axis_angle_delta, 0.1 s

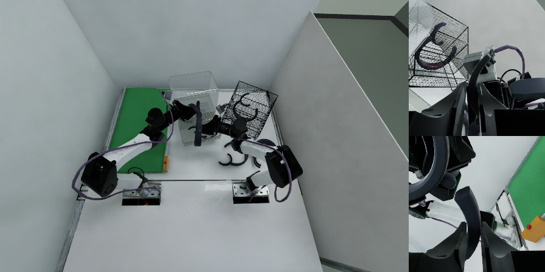R 236 -6 284, 23 97 12, 43 1 -90, 14. L 310 11 350, 59 -79 17, -63 -32 71, 11. Camera -164 1 964, 47 -4 -88, -2 -100 4

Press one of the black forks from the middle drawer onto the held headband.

right position: 0.0 -0.4 3.0; rotation: 0.53 -0.83 -0.19 6.6; gripper: 0.0
left position: -0.3 -0.1 -3.1; rotation: 0.67 0.73 -0.13 4.6; gripper: 0.0
